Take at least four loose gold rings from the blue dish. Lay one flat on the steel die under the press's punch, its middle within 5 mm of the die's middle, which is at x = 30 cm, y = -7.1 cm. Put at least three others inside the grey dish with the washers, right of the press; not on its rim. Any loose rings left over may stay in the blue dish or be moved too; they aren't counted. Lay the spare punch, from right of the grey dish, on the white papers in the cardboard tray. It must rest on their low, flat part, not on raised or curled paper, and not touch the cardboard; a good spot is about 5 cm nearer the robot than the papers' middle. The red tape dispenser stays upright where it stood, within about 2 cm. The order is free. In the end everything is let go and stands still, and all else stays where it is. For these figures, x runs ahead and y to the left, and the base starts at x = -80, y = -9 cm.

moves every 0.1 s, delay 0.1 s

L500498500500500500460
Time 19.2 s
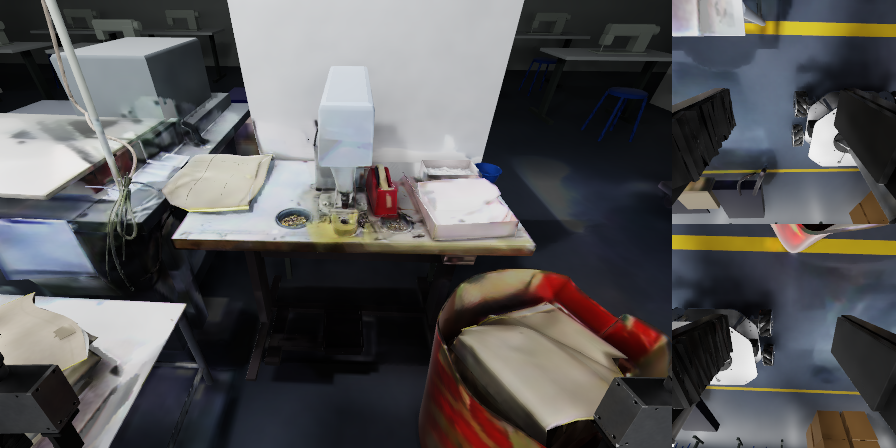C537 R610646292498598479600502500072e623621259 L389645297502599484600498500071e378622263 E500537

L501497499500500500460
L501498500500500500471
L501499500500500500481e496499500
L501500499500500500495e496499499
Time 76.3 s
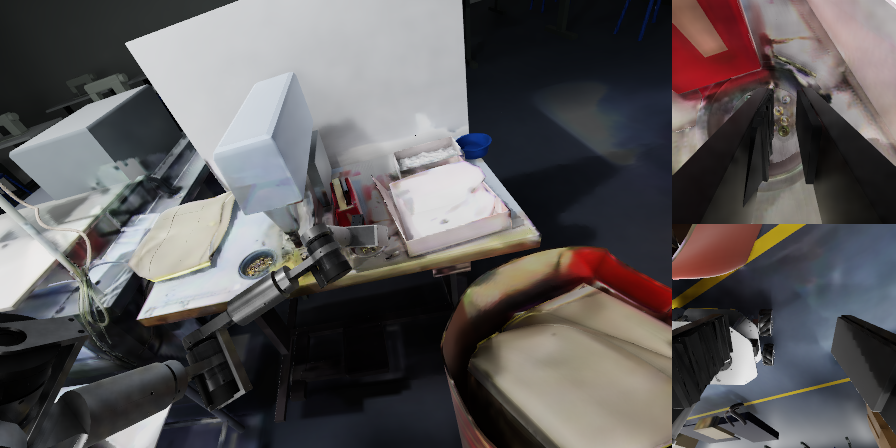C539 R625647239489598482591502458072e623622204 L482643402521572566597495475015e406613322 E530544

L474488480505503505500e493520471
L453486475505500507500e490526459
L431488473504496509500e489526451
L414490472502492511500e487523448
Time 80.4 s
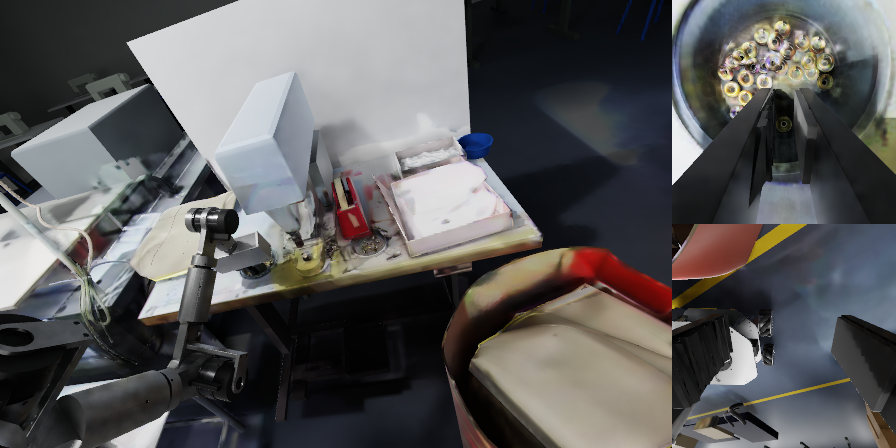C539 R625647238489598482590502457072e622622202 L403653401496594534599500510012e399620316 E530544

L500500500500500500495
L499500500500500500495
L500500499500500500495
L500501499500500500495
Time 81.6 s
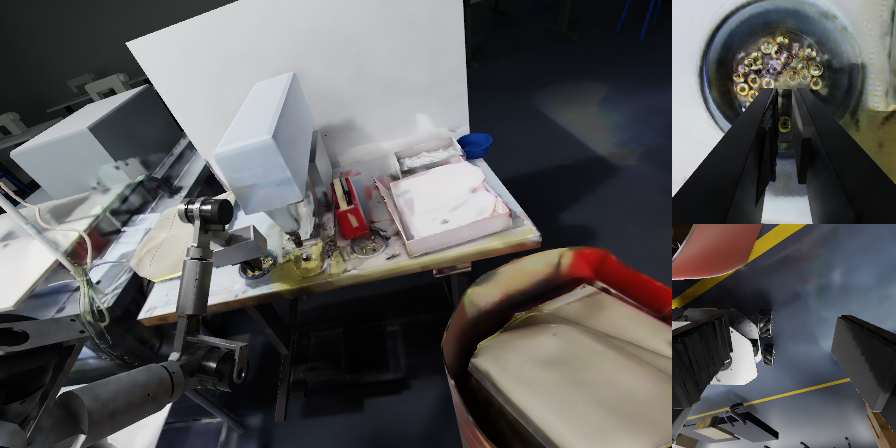C539 R625647238489598482590502457072e622622202 L402647401496594533599501511009e400618319 E530544

hold
hold
L502499499501502502500e500502497
L508496496505506506500e500507489
L519493492510510511500e500513477
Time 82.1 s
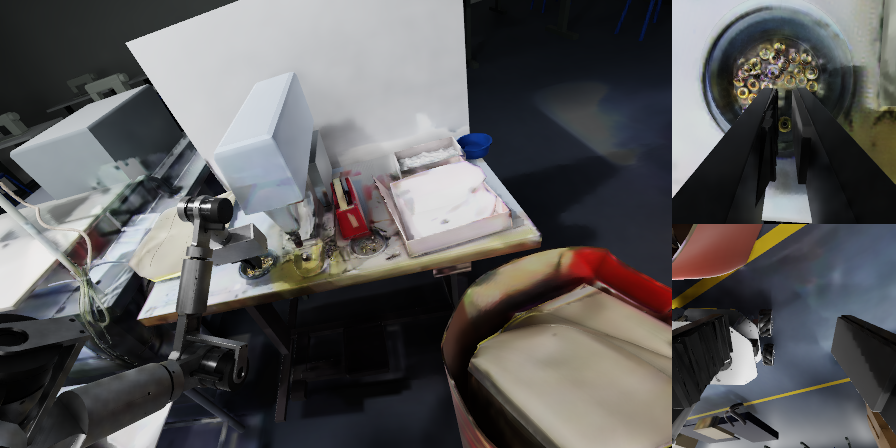C539 R625647238489598482590502457072e622622202 L403645401494593536600503508009e400619318 E530544

L530491485514514513500e499517467
L541489476515518512500e497518460
L546487469514519508500e497516458
L545487466513517504500e496513460
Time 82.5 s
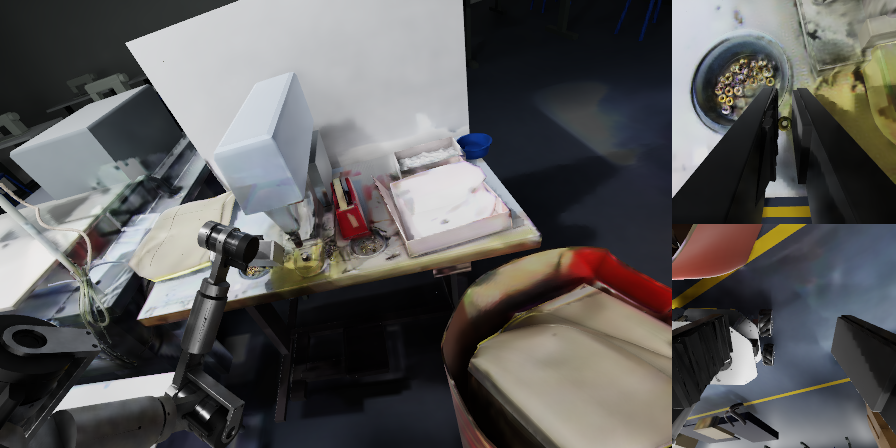C539 R625647238489598482590502457072e622622202 L417639394490581557597520488009e399625305 E530544

L537489468510513501500e497509466
L521494478505508500500e498505479
L508499491e500501493
L501500498
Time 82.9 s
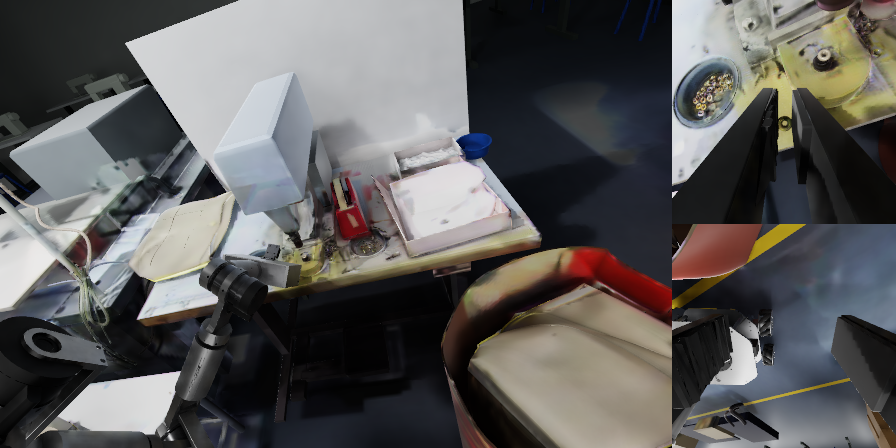C539 R625647239489598482591502458072e623622204 L428635382497573568594525477009e397629291 E530544

hold
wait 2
L512500503500501499500e503499507
L542501510499506496500e509495522
L575503515498510494500e516489538
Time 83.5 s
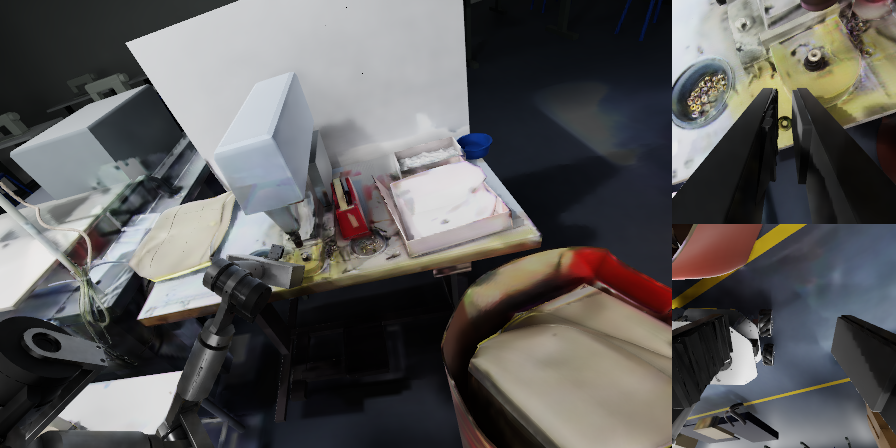C539 R625647238489598482590502457072e622622202 L435636384501574567593523473009e399628296 E530544

L591503516497510494500e520481551
L589507516495509496500e522474557
L573509517494505498500e522467556
L548510521494498500500e518464551
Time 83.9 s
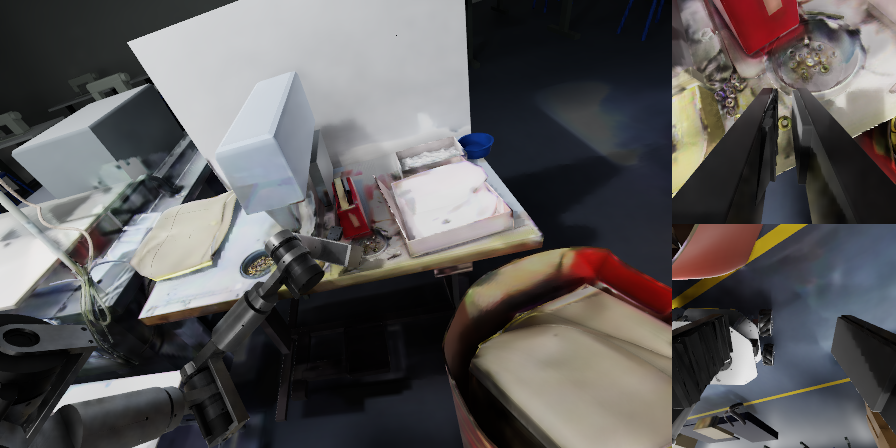C539 R625647238489598482590502457072e622622202 L472640390516578561591513460009e407619315 E530544

L525509525494494501500e514464542
L509506524496493502500e509470531
L501502516498494501500e505481518
L500499506e502493506
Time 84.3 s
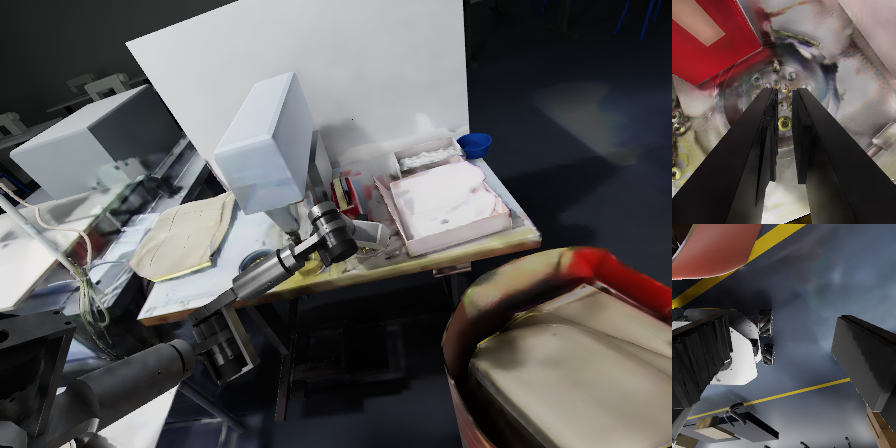C539 R625647239489598482591502458072e623622204 L480643398511582556594511467009e411607330 E530544

hold
hold
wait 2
L500506501
L500511501
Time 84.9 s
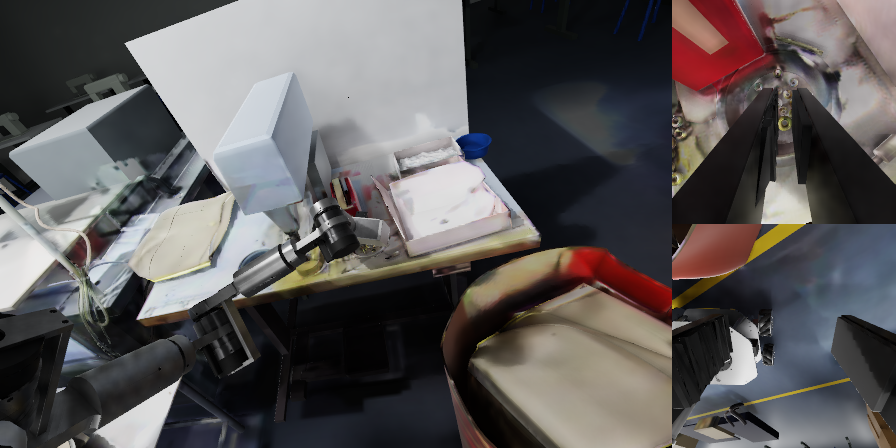C539 R625647239489598482591502458072e623622204 L480643400510583556594510469009e411605331 E530544

L500511501
L499511501
L499509501
L500508501
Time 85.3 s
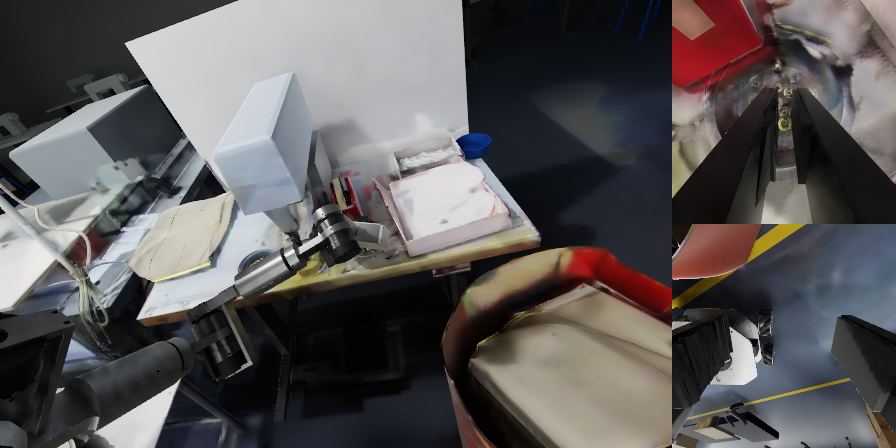C539 R625647239489598482591502458072e623622204 L480647400509583555594510469009e410606331 E530544

L500508501
L500505500
L500502500500500500514
L499502499500500501508
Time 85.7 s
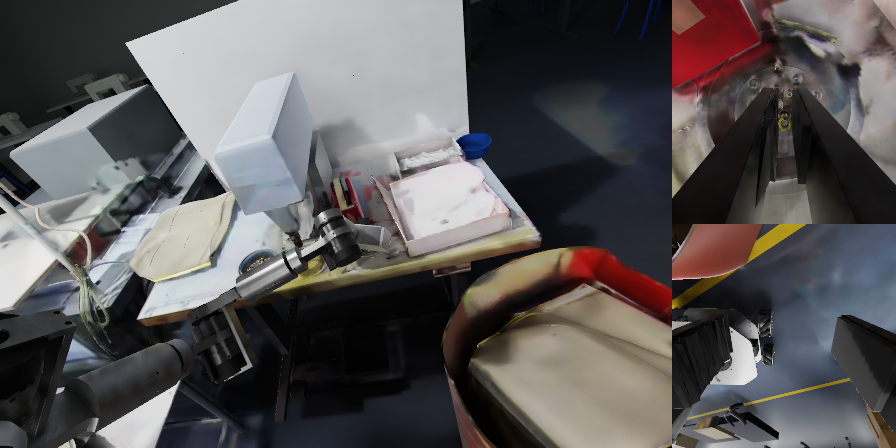C539 R625647239489598482591502458072e623622204 L480650401509582556594510469014e410606330 E530544

hold
hold
hold
L500494501
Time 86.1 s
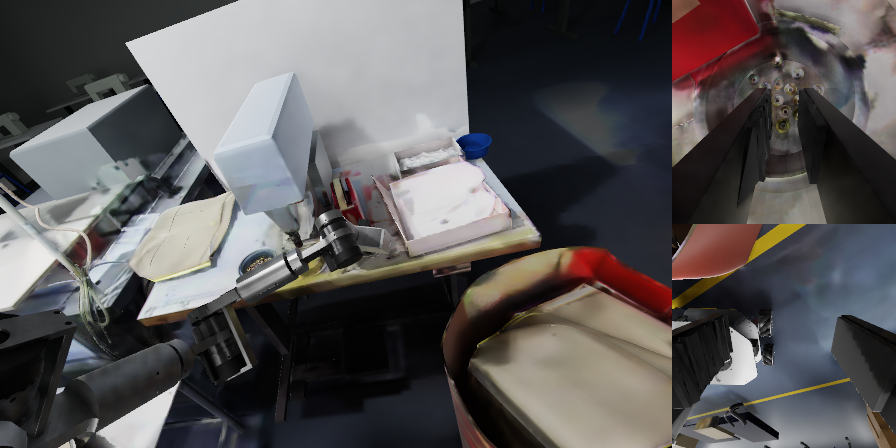C539 R625647239489598482591502458072e623622204 L480650401509582556594511469018e410606330 E530544

L500488501
L500486500
L500486500
L501490501
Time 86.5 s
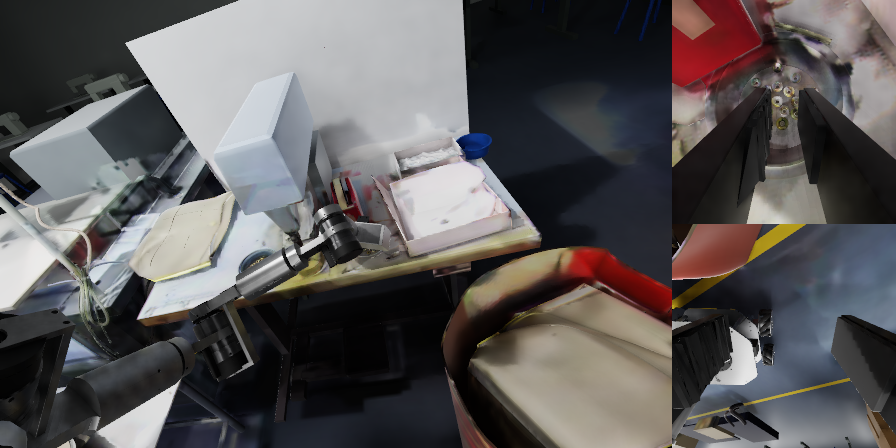C539 R625647239489598482591502458072e623622204 L480646400509583556594511469018e411605331 E530544

L500495501
L500499500
hold
hold
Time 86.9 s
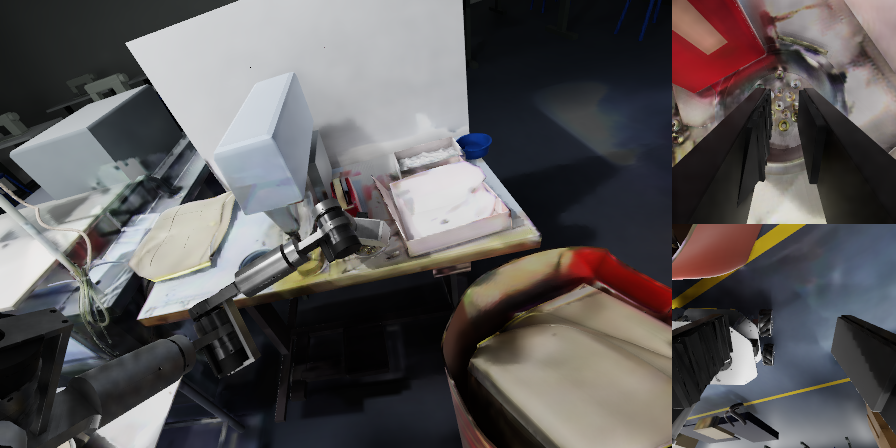C539 R625647239489598482591502458072e623622204 L480644401509583556594511469018e411605332 E530544

L501500499500502500500e498499501
L505500498498507501500e496496504
L509499496496513502500e494491508
L514497494496518501500e490487512
L514495492495522501500e487483513
